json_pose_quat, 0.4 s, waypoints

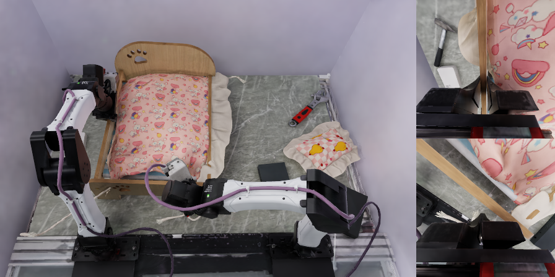R 124 57 103, 48 34 -81, 61 -79 3, 0. L 430 328 120, 46 -1 -89, -4 -100 -1, 13. Camera -173 19 969, 52 -3 -86, -2 -100 3
{"right": {"position": [0.124, 0.057, 0.103], "rotation": [0.088, -0.899, -0.309, -0.297], "gripper": 0.000}, "left": {"position": [0.430, 0.328, 0.120], "rotation": [0.003, 0.972, -0.021, 0.235], "gripper": 0.013}}

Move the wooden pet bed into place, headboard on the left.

{"right": {"position": [0.131, 0.085, 0.112], "rotation": [0.103, -0.888, -0.316, -0.319]}, "left": {"position": [0.429, 0.328, 0.118], "rotation": [0.000, 0.973, -0.014, 0.232], "gripper": 0.000}}
